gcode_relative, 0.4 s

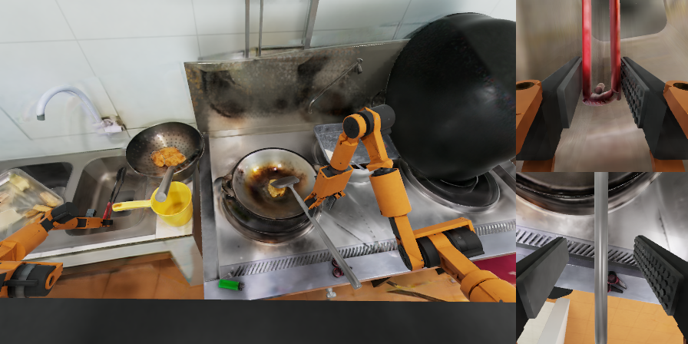R 437 -215 195, -5 -1 -100, 40 -92 -1, 56. L 547 630 -143, 46 0 -89, 0 -100 0, 30. Base. Camera 59 0 858, 62 -3 -79, 0 -100 4

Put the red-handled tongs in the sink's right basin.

T1 G91 G1 X0.4 Y3.3 Z-33.6 A-0.3 B-0.1 C-0.3 S57.7
T2 G91 G1 X4.2 Y-0.3 Z2.7 A-0.1 B-0.8 C0.1 S55.9
